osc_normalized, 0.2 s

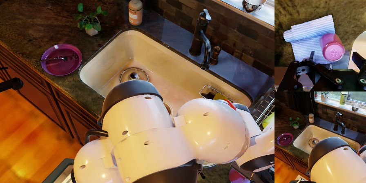R 378 -238 98, 0 0 -100, -4 100 0, 90. Camera -97 -155 1084, 40 35 -85, 66 -75 0

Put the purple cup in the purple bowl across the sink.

[0.002, 0.001, -0.044, 0.000, 0.000, 0.000, -1.00]
